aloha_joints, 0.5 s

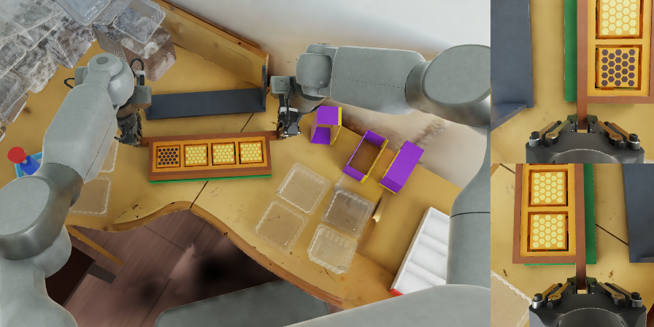R joints 32 63 -115 65 67 -16 -38, 569 -193 39, 4 20 -98, 98 -19 0, 14. L joints -10 -81 65 -27 0 7 68, 636 146 37, -1 -4 -100, -98 20 0, 14. Camera 115 8 1083, 36 -9 -93, -25 -97 0
[-0.178, -1.415, 1.137, -0.478, 0.005, 0.118, 1.190, 0.16, 0.567, 1.094, -2.001, 1.133, 1.170, -0.282, -0.663, 0.16]

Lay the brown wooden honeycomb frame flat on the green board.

[-0.157, -1.443, 1.140, -0.415, 0.006, 0.091, 1.170, 0.00, 0.531, 1.110, -1.997, 1.095, 1.171, -0.267, -0.661, 0.00]
